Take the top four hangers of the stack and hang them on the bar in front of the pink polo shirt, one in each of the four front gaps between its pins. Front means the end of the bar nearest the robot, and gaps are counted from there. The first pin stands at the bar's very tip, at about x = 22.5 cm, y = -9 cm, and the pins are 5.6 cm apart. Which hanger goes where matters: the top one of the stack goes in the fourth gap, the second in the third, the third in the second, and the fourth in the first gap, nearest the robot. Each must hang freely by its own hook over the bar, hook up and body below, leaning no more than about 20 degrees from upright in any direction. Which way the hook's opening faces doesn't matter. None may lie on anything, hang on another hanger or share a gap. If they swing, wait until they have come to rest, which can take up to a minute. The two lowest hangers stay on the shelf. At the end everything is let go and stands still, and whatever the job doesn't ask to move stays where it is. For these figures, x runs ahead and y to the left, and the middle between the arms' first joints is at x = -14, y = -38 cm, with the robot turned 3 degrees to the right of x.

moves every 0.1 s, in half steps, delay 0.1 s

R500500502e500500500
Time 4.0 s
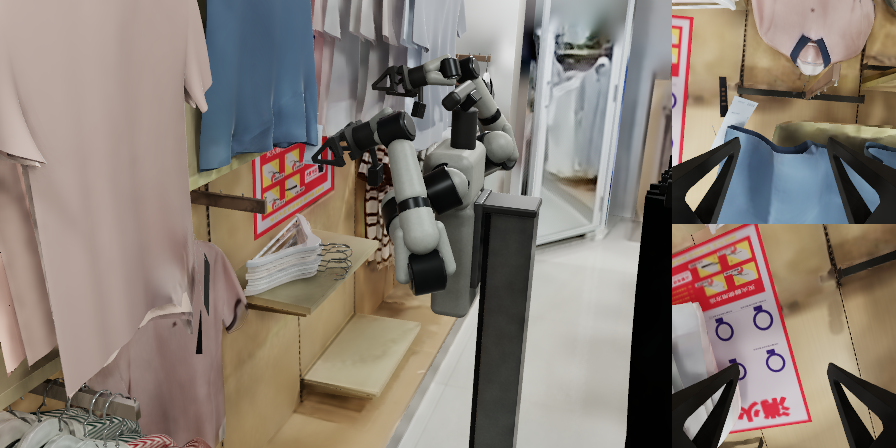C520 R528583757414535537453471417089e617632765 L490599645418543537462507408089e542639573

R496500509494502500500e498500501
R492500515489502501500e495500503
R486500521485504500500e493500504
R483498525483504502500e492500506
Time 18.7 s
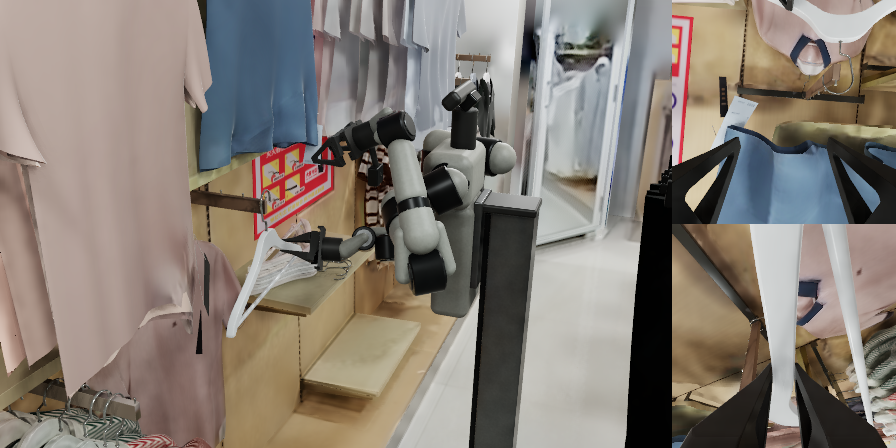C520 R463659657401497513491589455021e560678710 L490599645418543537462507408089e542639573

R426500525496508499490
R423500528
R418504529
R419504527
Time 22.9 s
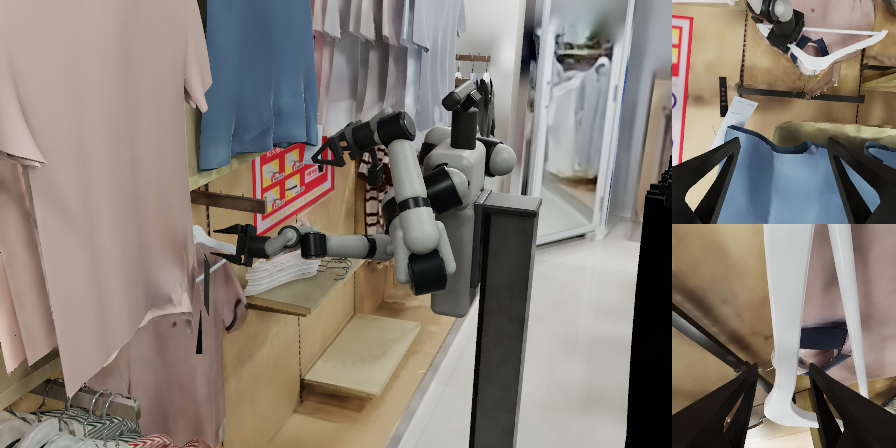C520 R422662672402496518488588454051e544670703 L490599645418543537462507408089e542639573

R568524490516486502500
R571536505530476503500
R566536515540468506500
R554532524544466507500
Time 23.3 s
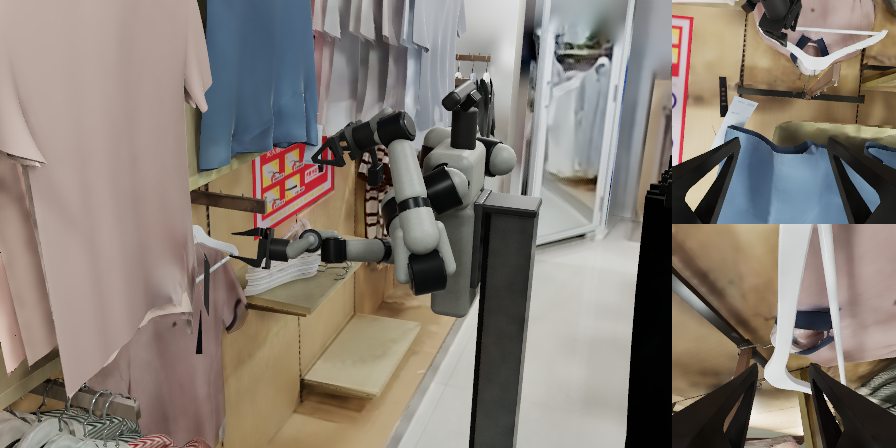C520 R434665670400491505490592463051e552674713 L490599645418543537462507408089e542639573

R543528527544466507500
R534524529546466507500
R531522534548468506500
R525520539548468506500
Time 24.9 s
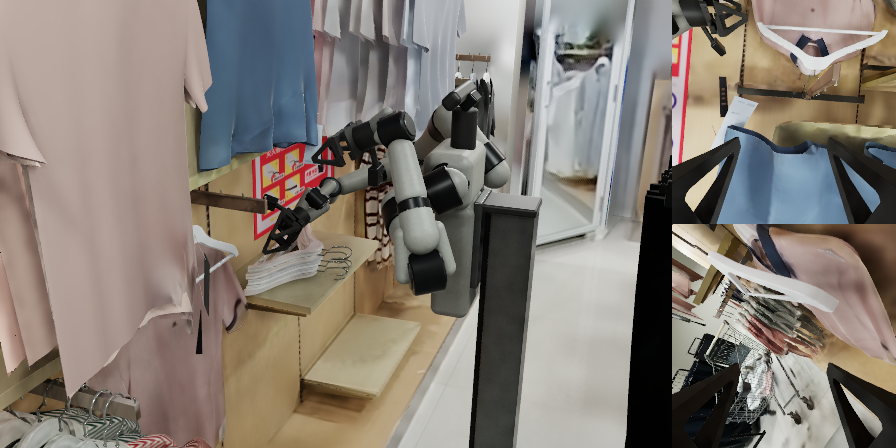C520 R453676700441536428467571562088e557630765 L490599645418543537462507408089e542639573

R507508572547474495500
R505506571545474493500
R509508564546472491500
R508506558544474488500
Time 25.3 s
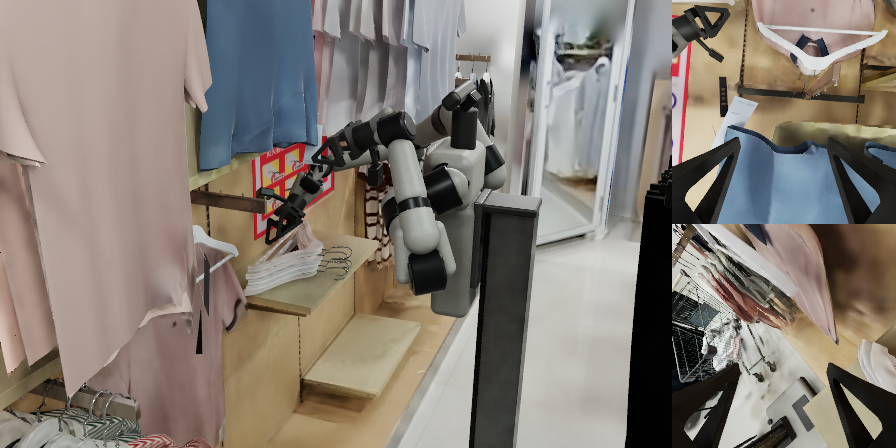C520 R455679716457563435458549576088e554618765 L490599645418543537462507408089e542639573

R508502551544474488500
R509502556544474488500
R509500556545476486500
R509500556545478485500
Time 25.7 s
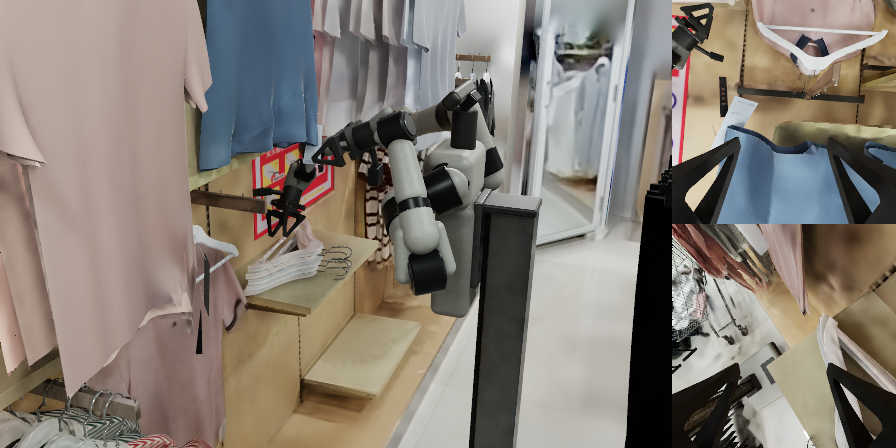C520 R458681730473584454448528581088e549608760 L490599645418543537462507408089e542639573

R505502555545478485500
R503504552546478483500e468476463
R505508555546478483500e467484461
R506514549544478480500
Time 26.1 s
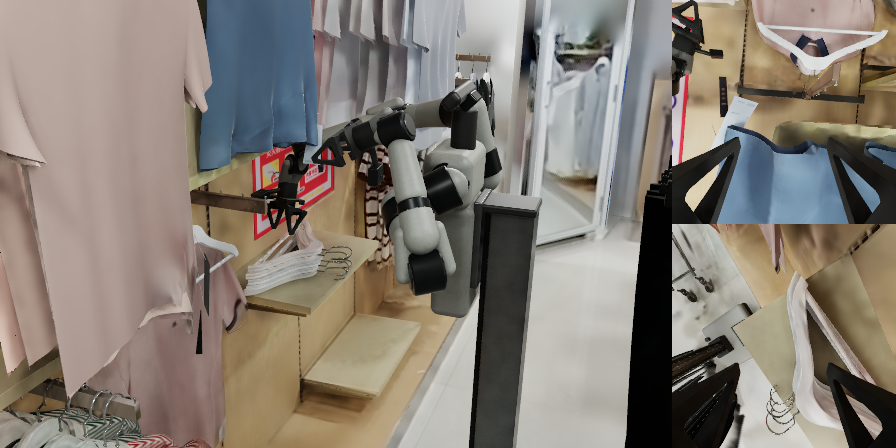C520 R460683744489598482438507578088e543602754 L490599645418543537462507408089e542639573

R506518551545480478500
R501524535535484482500
R499530520526486486500
R501536504513492491500
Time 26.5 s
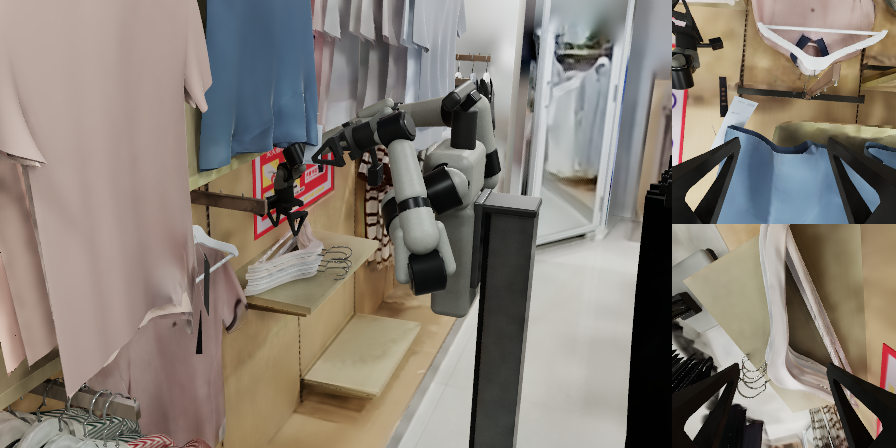C520 R461687755502599511430494571088e537601746 L490599645418543537462507408089e542639573

R500536494503496497500
R499524489
R498510493
R497502497
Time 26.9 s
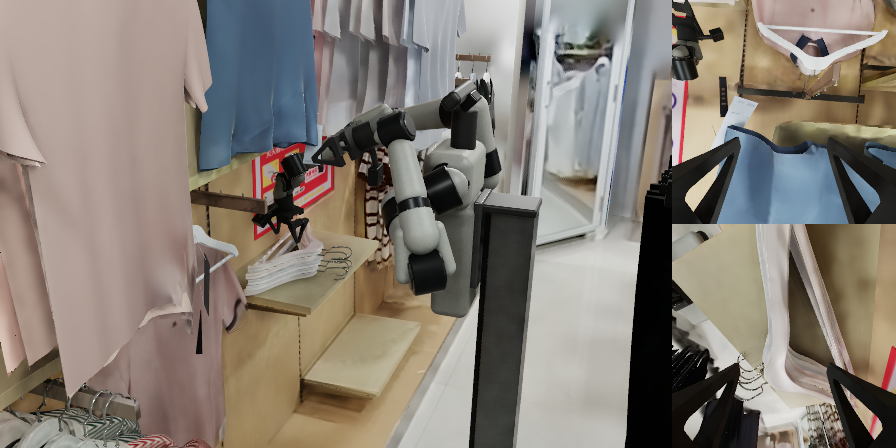C520 R462693756506599514429495570088e534604744 L490599645418543537462507408089e542639573

R495500497
R495498497
R495498497
R497500497
hold
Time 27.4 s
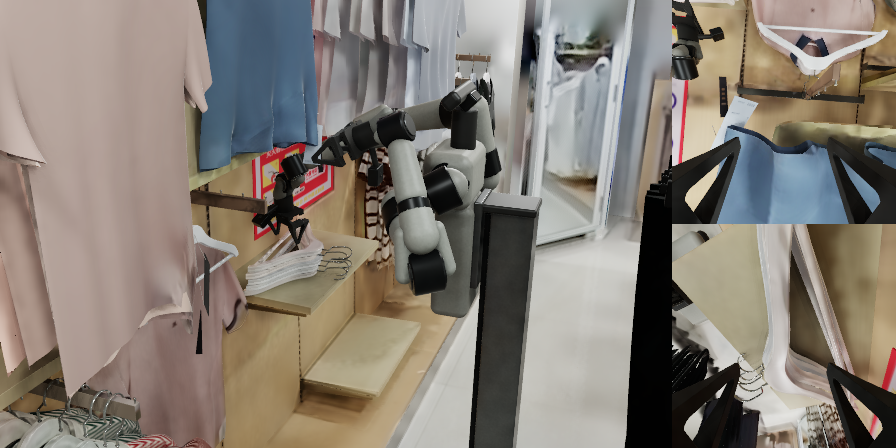C520 R462693755506599514428494569088e534604744 L490599645418543537462507408089e542639573

hold
hold
R502524500502502500460
R504548501502502500460
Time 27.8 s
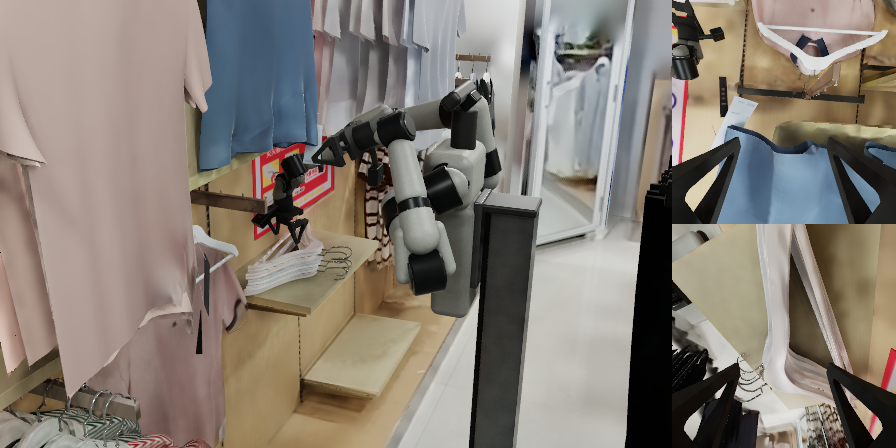C520 R461693755505599515428493569082e534605743 L490599645418543537462507408089e542639573

R509566498500502498467
R511572497499502498488
R503554497
R501538496
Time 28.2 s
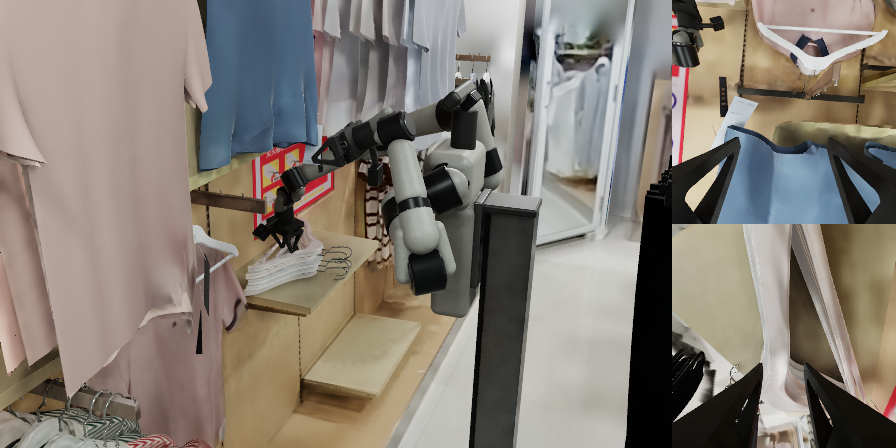C520 R462704756505599516429492570041e533611742 L490599645418543537462507408089e542639573

R499522496
R499514496
R499508498
R500506498
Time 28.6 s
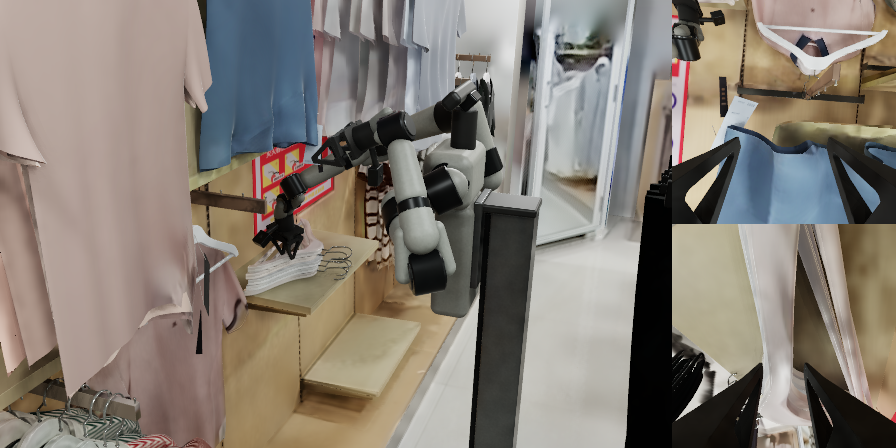C520 R462708756505599516429492570041e532614741 L490599645418543537462507408089e542639573

R502506499500502500460
R500504498500502500460
R501502496498500500473
R503502497498500500477
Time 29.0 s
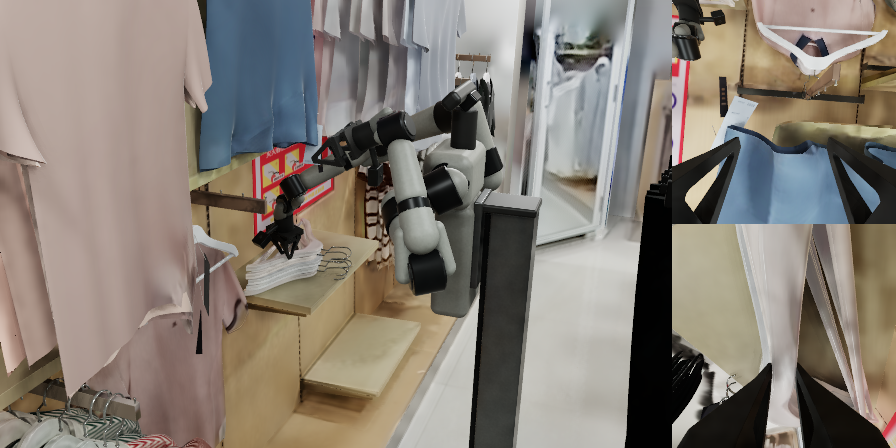C520 R461708756504599516429492570023e531615741 L490599645418543537462507408089e542639573

R504502499499502498477
R503502503500502498477
hold
hold
hold
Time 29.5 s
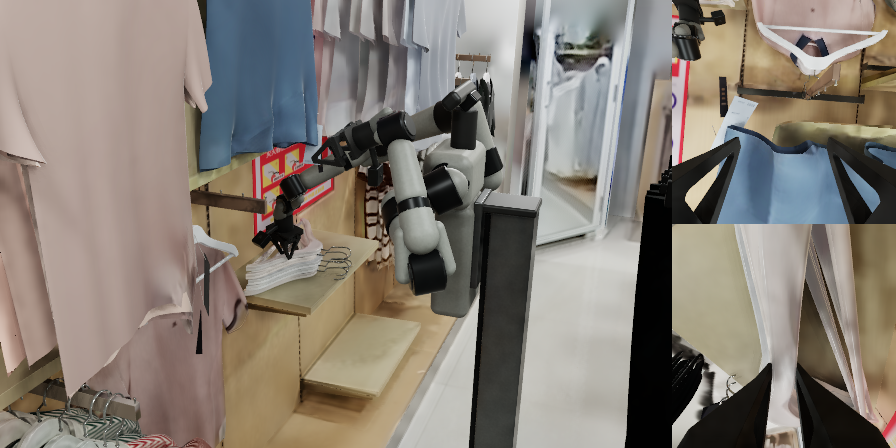C520 R461708756504599516429492570023e531614741 L490599645418543537462507408089e542639573

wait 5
R502488499
R503476497
R507450496498504501490
R512428503495510503490
R531414508493522502490
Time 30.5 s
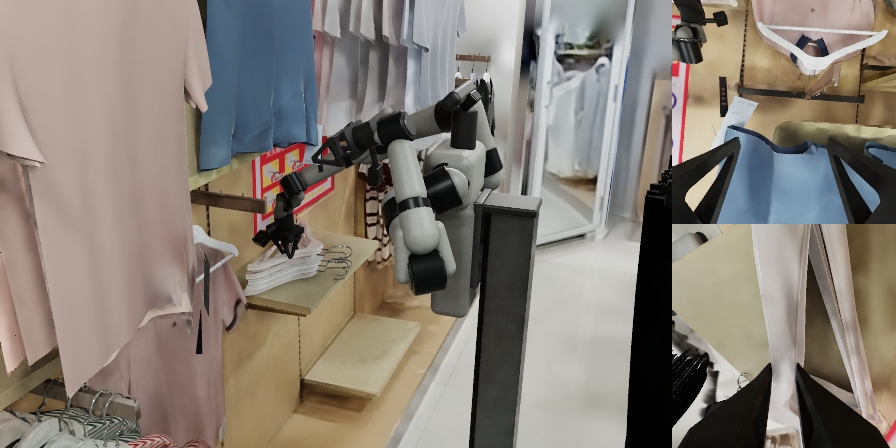C520 R463704751506599513429495570023e533612742 L490599645418543537462507408089e542639573

R550412498490530500490
R562418485484536498490
R566422482480540497490
R571430481476540496490
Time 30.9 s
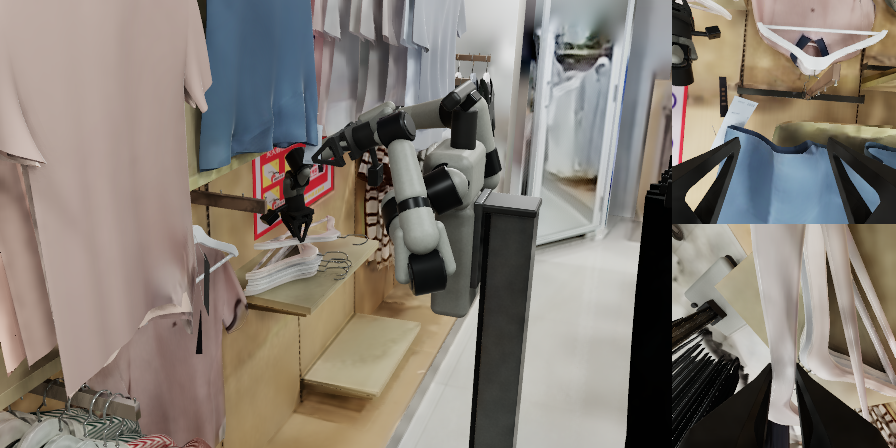C520 R473689745511599499445507583023e540603750 L490599645418543537462507408089e542639573

R571438479474540496490
R563448472471538499490
R562464468467536500490
R550480463462532503490e566468531
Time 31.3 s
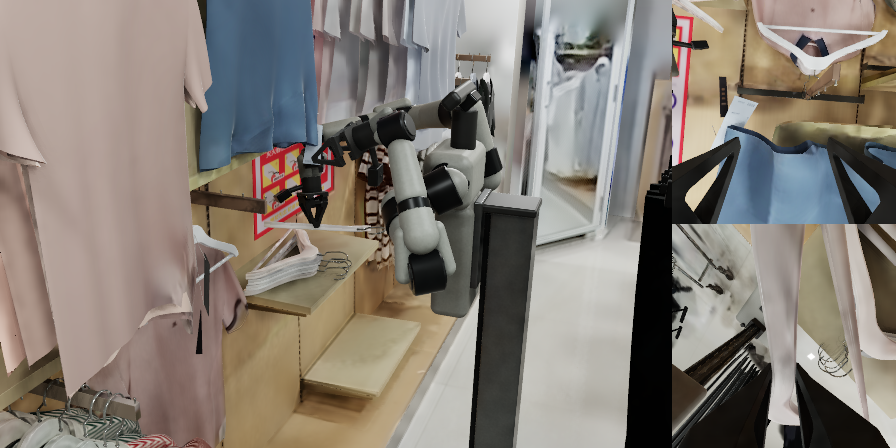C520 R485676735509596474468527591023e550603761 L490599645418543537462507408089e542639573

R536484462461532507490e565452520
R515478456461530515490
R501482453462530519490
R505502454463532515490
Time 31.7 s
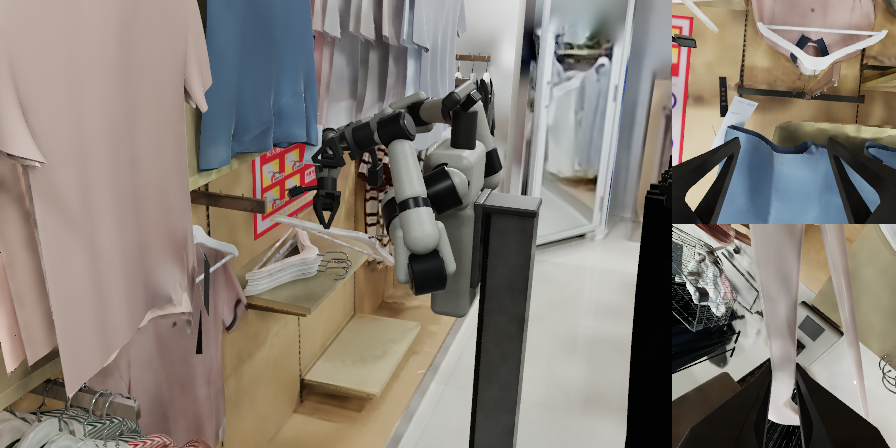C520 R491673722496584445482553583023e562600766 L490599645418543537462507408089e542639573

R508514452464532514490
R498512452465534516490
R492508449463536515490
R488508448464538514490
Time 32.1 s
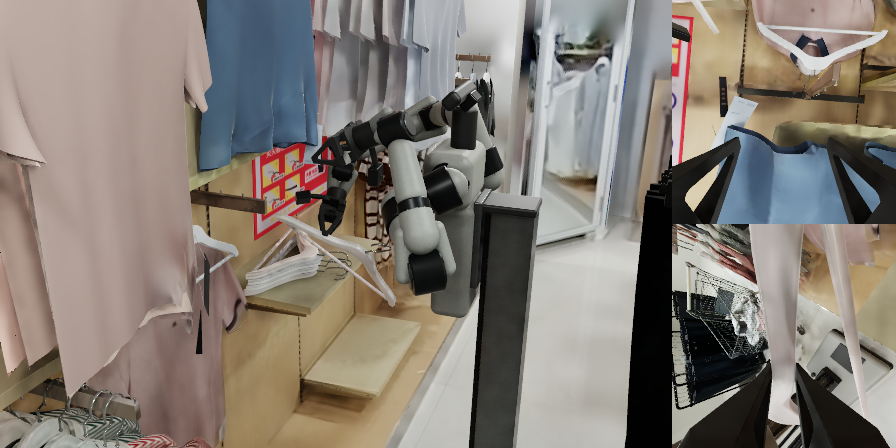C520 R490675710473564428491572568023e570604770 L490599645418543537462507408089e542639573

R487506445464538514490
R484502442464538512490
R484502440465538510490
R483500438465538510490
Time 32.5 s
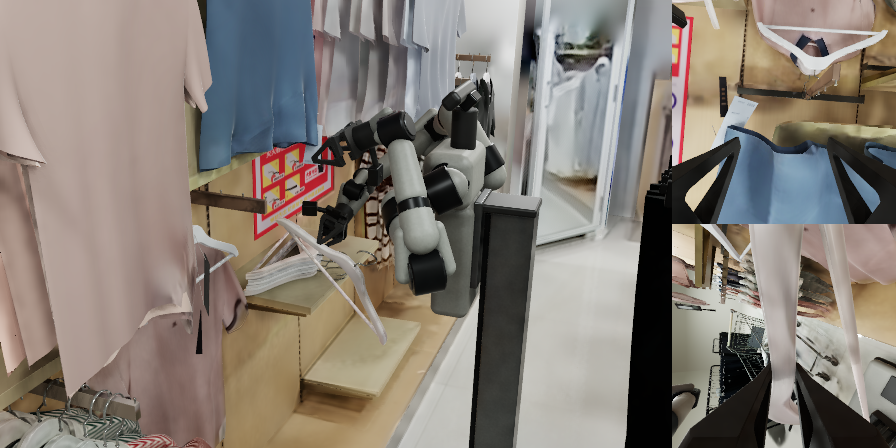C520 R486677697448541425498587549022e574613771 L490599645418543537462507408089e542639573

R482496434463538509490e503586495
R481488427461536507490e499600487
R483488430462536505490
R483486436464538503490
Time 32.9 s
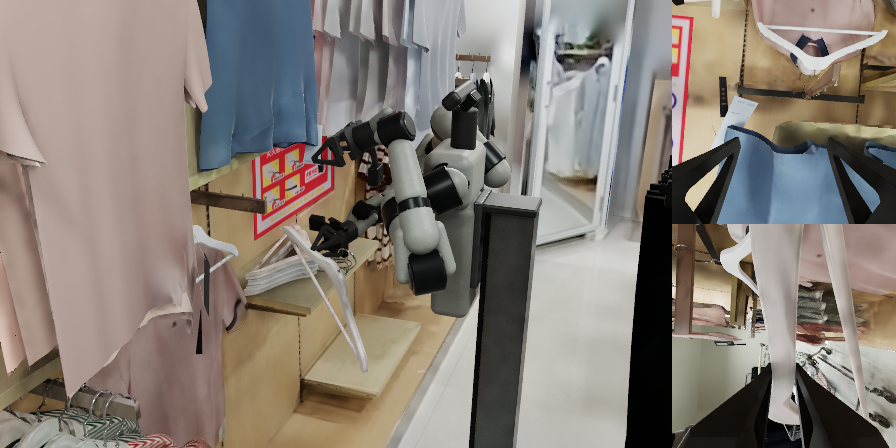C520 R482676685426518435502597525022e575630770 L490599645418543537462507408089e542639573

R485480435465538501490
R486472431463536501490
R484468434463536499490
R483464436463536499490
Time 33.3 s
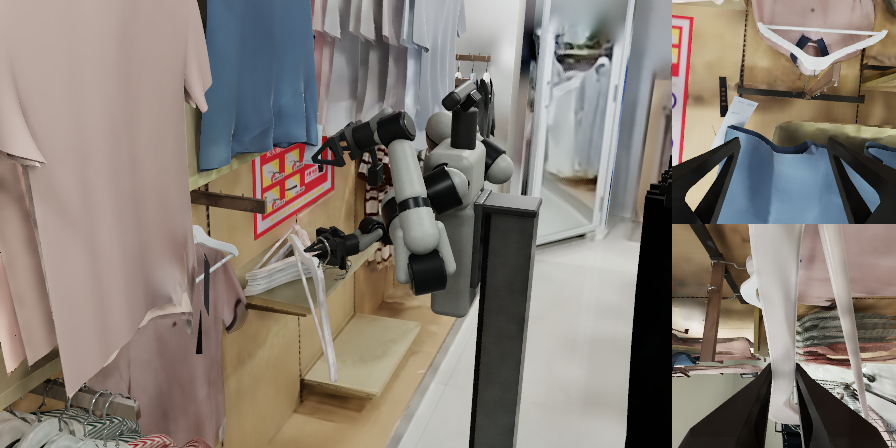C520 R478672673410503456503600500022e571650760 L490599645418543537462507408089e542639573

R483464436461536499490e482608392
R485464438462536497490e482598376
R485462438460536494490
R487460443467532494490
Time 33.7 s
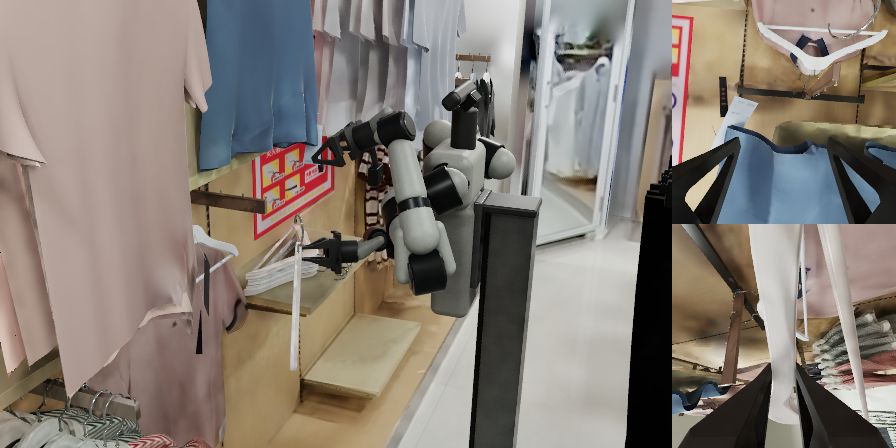C520 R475666662402495482500596473022e567670739 L490599645418543537462507408089e542639573

R487456451470530497490
R491466463476522496490
R493474471480516497490
R497482489490508500490
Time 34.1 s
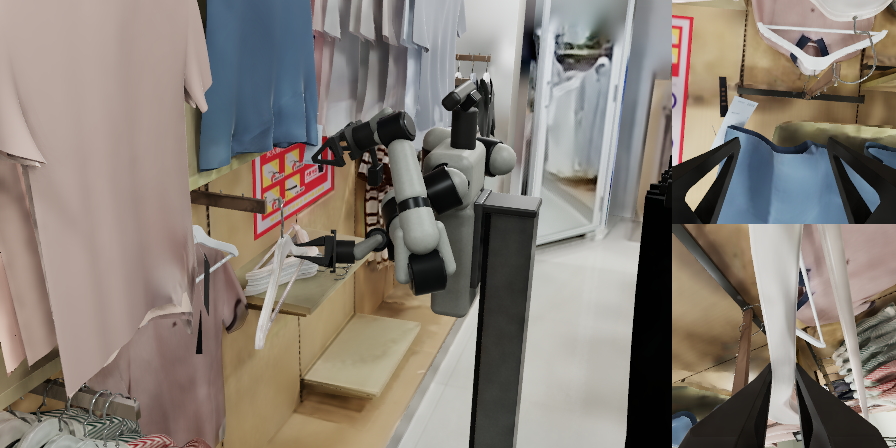C520 R473661653400498501498590456022e564678718 L490599645418543537462507408089e542639573

R499488498
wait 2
R489502512502504500490
R476504521502508500490
R451500529502514500490
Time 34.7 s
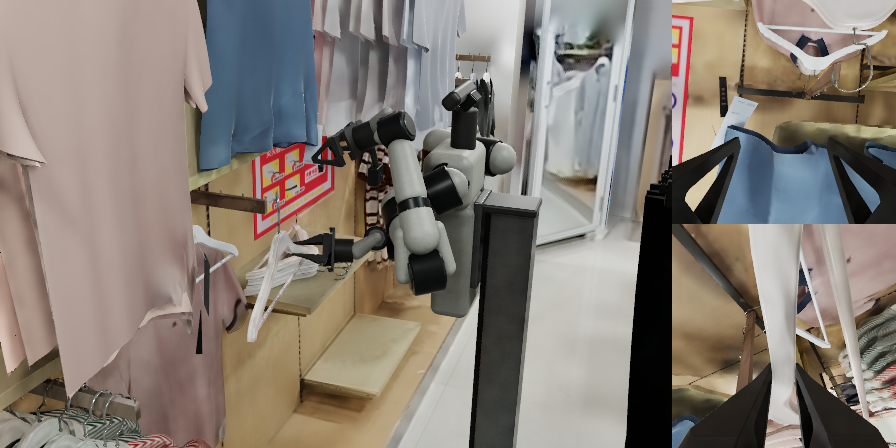C520 R471660653400498504496589454022e563678714 L490599645418543537462507408089e542639573

R436496531502518500490
R429492530500518500490
R427492527500516500490
R423494528500508500490e471490476
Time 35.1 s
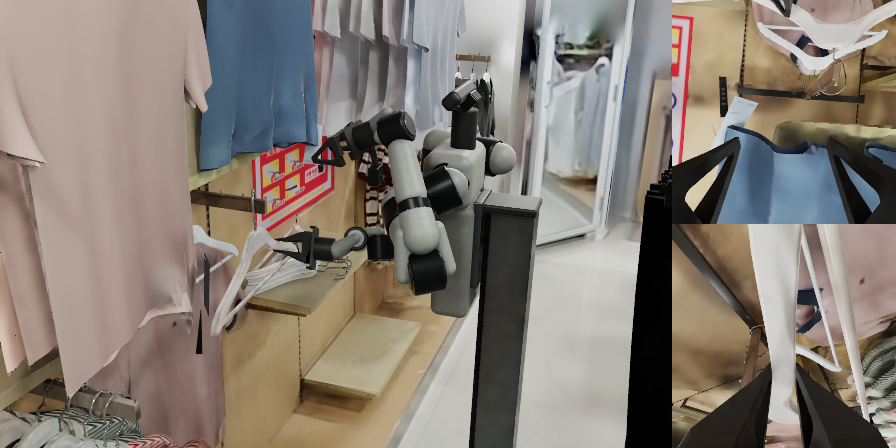C520 R459660660401498517490589456022e558677710 L490599645418543537462507408089e542639573

R417494529e472490487
R416496532
R417498527
R439502520
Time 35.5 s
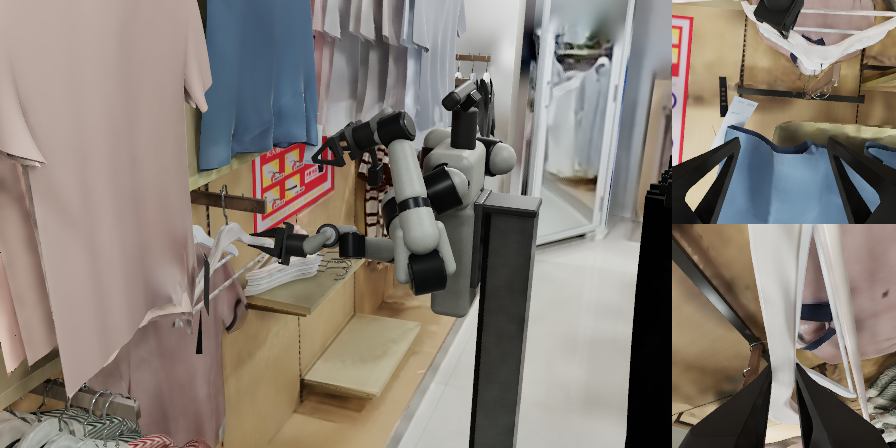C520 R443659667402497520488589457022e553675707 L490599645418543537462507408089e542639573

R464504512
R483516502
R487524503
R492522506
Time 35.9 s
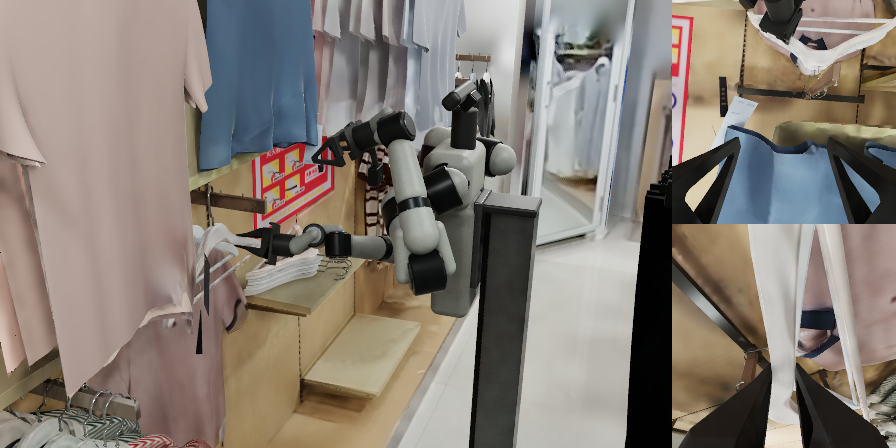C520 R436661669402497519489590457022e550673707 L490599645418543537462507408089e542639573

R498520501
R500512500
R500512502
R499508504
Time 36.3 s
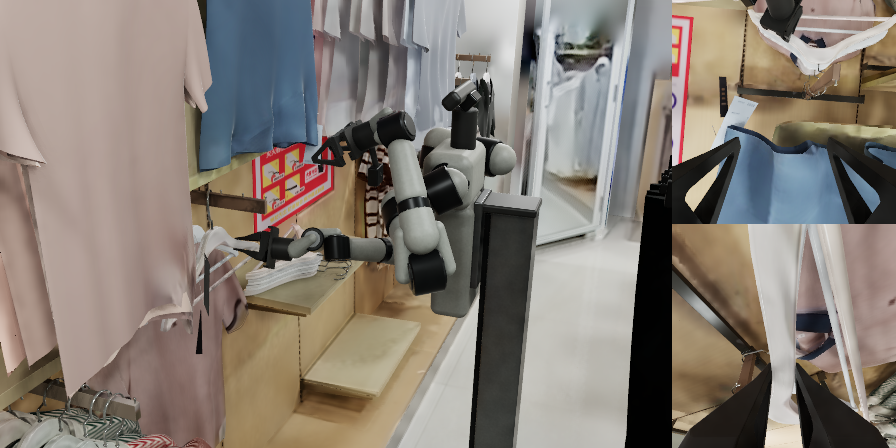C520 R435663669402497519489589457022e550674706 L490599645418543537462507408089e542639573

R499508504
R499508504
R499508504
R500504502
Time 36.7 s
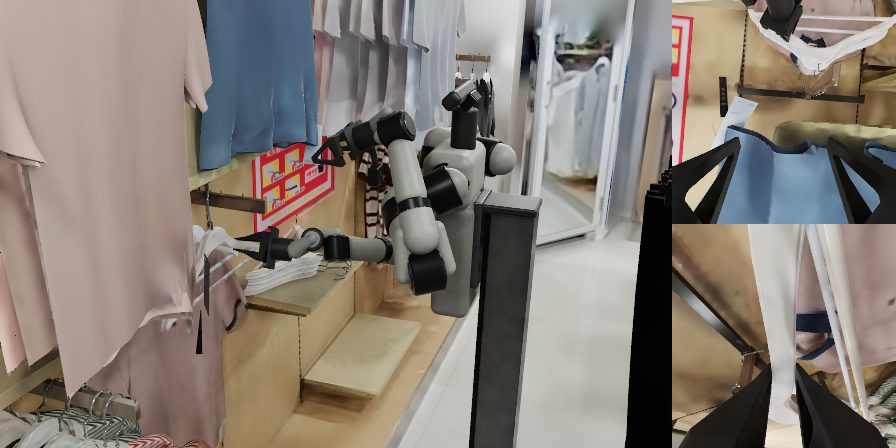C520 R435663669402497519489589456022e550674706 L490599645418543537462507408089e542639573

hold
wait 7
R500502500500500500530
R500502500500500500530
R500502500500500500526
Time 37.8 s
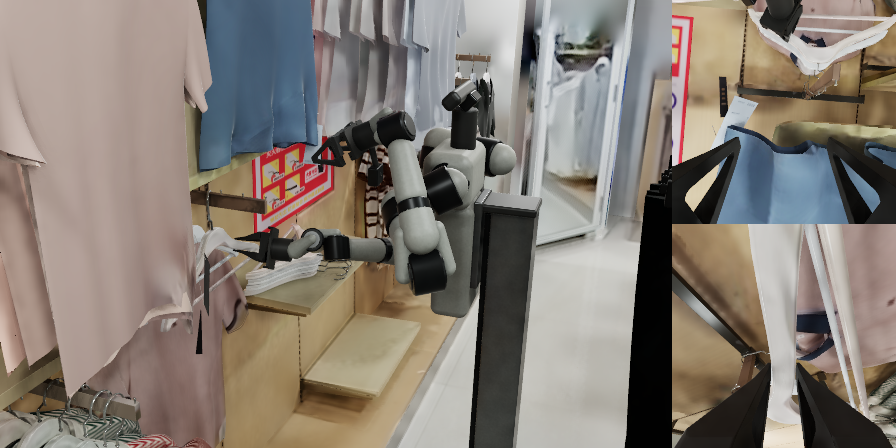C520 R435663669402497519489589456035e550674706 L490599645418543537462507408089e542639573

R500502502500500500507
hold
hold
hold
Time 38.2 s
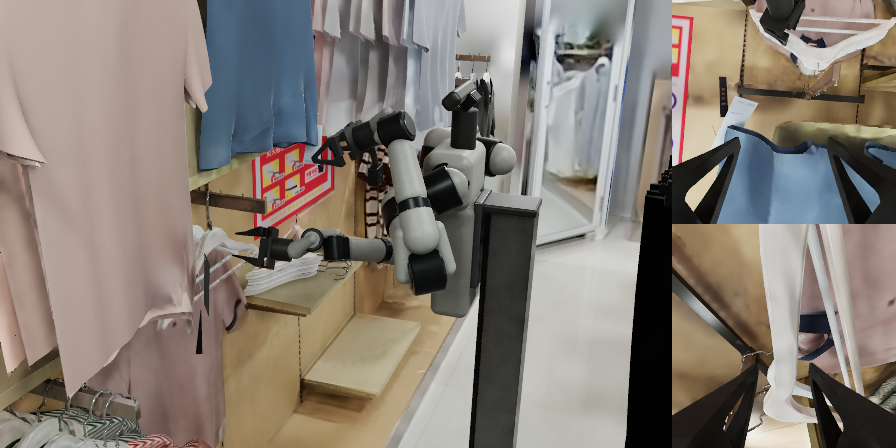C520 R435663670402497519489589456051e550674706 L490599645418543537462507408089e542639573

R516500494
R530500489498502500500
R553504485506494501500
R565504487515486506500
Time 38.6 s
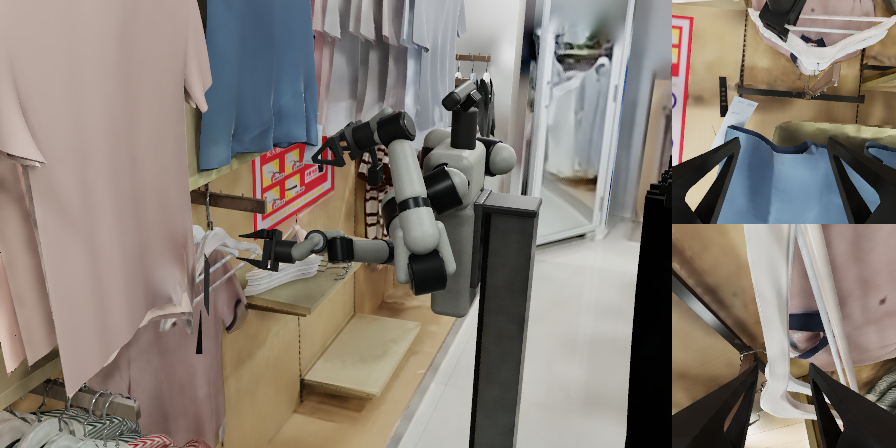C520 R439664668402497518489589456051e553675708 L490599645418543537462507408089e542639573

R568520501527474507500
R564530508537466507500
R555528520543464509500
R545526526544464507500
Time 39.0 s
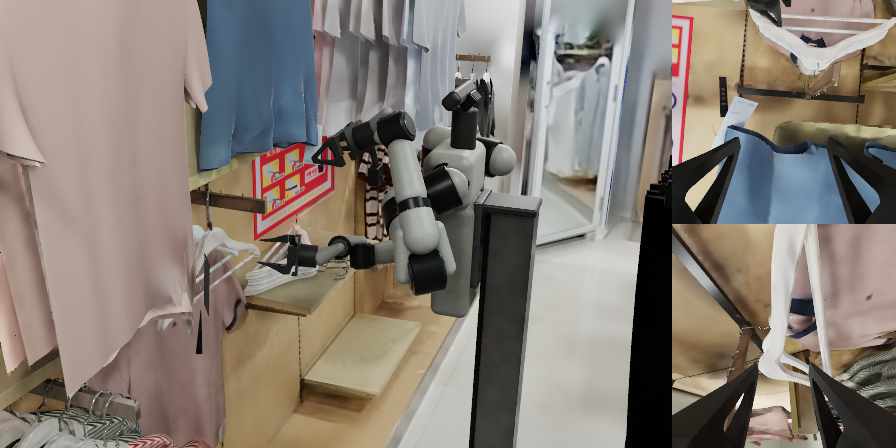C520 R451668668401490499490595471051e561675724 L490599645418543537462507408089e542639573

R536522530544464507500
R531520533544466507500
R526520535544466505500
R522516534546466505500
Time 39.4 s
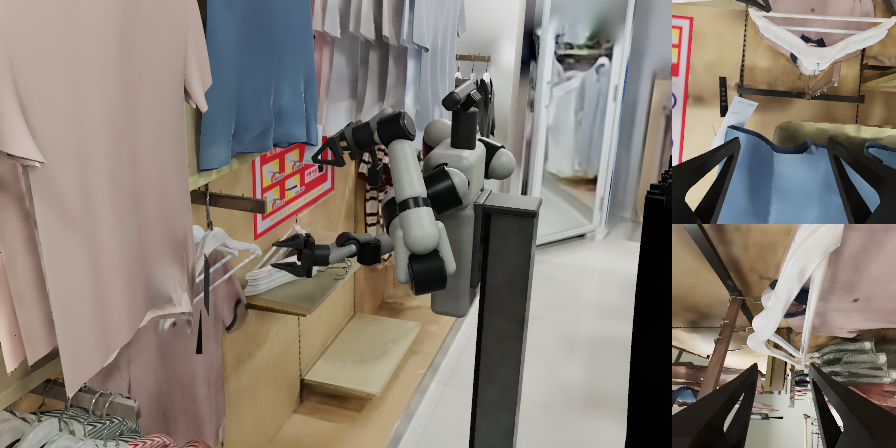C520 R458672673405489471490599496051e565666745 L490599645418543537462507408089e542639573

R519512540546466505500
R516512541546468505500e509424562
R515510547547468503500e509424554
R515508549545468503500
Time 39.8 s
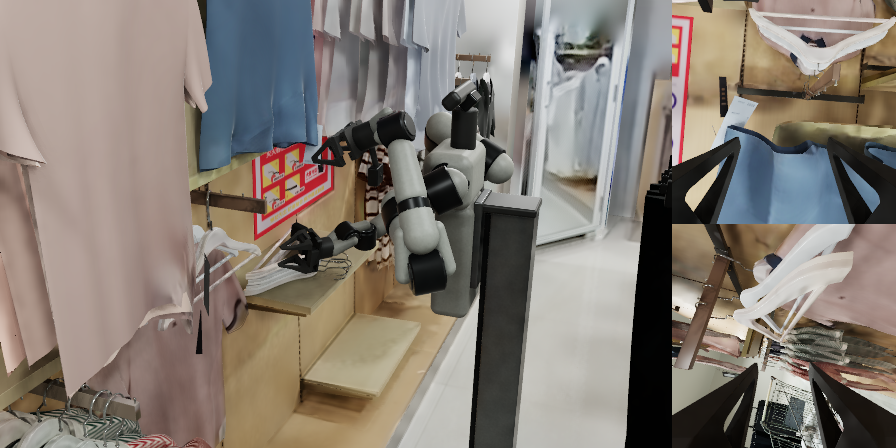C520 R462676680416500446485596523051e566650759 L490599645418543537462507408089e542639573

R513508555547468501538
R513508557547468501538
R507508564547470501525
R505506563545470501506
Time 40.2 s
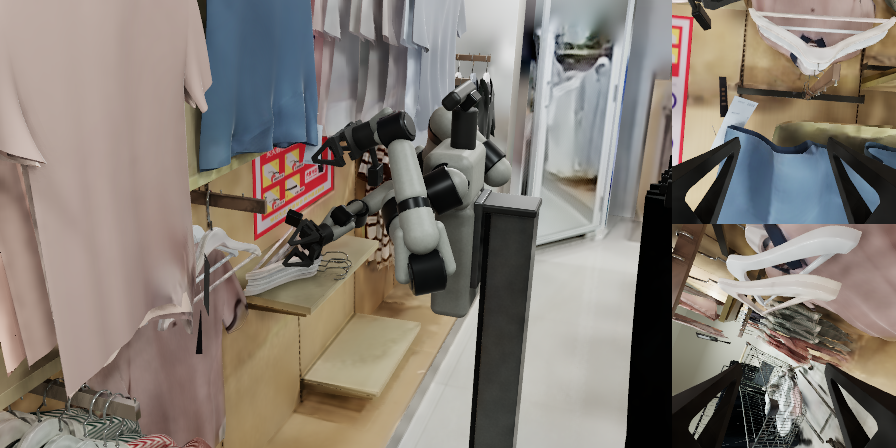C520 R466678689430519431477585547086e566635767 L490599645418543537462507408089e542639573

R500508564545470501500
R498508567546470499500
R495508571546472497500
R490506572546472497500
